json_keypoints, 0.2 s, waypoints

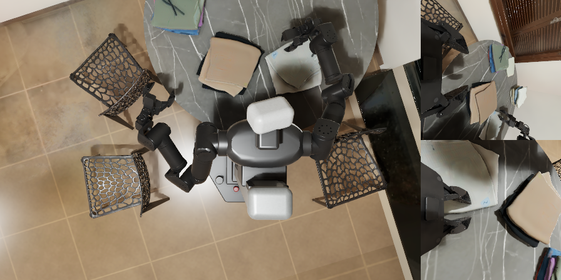R 510 -167 34, -13 38 -92, 95 32 0, 39. L 274 441 209, 75 -32 -57, -39 -92 0, 92. Camera 37 180 2004, -2 2 -100, 0 -100 -2
{"right": {"points": [524.6, -211.6, 144.5, 481.5, -176.0, 34.3, 537.5, -157.0, 34.4]}, "left": {"points": [183.3, 479.4, 277.4, 251.9, 389.0, 209.0, 295.8, 492.4, 208.7]}}

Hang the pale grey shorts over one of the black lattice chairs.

{"right": {"points": [524.6, -208.1, 141.6, 482.1, -172.3, 31.4, 536.5, -153.7, 31.5]}}
